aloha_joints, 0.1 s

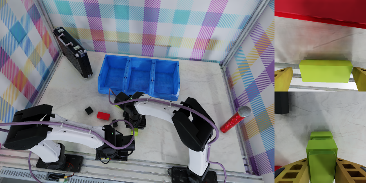R joints 56 110 76 -55 1 56, 197 -18 43, 1 -1 -100, -1 -100 1, 31. L joints -78 92 46 -45 -1 -82, 51 71 16, 0 2 -100, 8 -100 -3, 88. Camera -128 -44 833, 57 4 -82, 10 -99 2
[-1.353, 1.609, 0.808, -0.790, -0.012, -1.439, 0.94, 0.976, 1.925, 1.324, -0.968, 0.013, 0.979, 0.33]

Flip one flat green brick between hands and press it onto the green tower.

[-1.355, 1.608, 0.807, -0.753, -0.019, -1.441, 0.94, 0.976, 1.926, 1.324, -0.968, 0.013, 0.979, 0.26]
